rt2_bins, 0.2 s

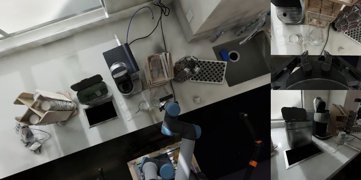R 480 -170 269, 8 -9 -99, 2 -100 9, 62. Camera 534 61 1531, 11 -4 -99, -35 -93 0

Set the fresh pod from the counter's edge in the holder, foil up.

0 129 83 106 131 136 124 68
